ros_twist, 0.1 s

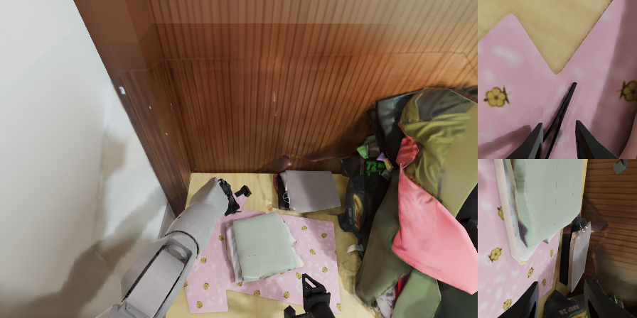R 350 -152 130, 88 20 -42, 41 10 91, 39. L 656 95 33, 12 -22 -97, -89 -46 0, 28. Base. Camera 159 59 971, 64 1 -77, 1 -100 0

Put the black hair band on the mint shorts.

right_twist: {linear: {x: 0.000, y: 0.000, z: 0.000}, angular: {x: 0.00, y: 0.00, z: 0.00}}
right_gripper: {position: 0.040}
left_twist: {linear: {x: 0.004, y: -0.015, z: -0.026}, angular: {x: 0.04, y: 0.04, z: -0.05}}
left_gripper: {position: 0.028}
cmd_vel: {linear: {x: 0.000, y: 0.000}, angular: {z: 0.00}}
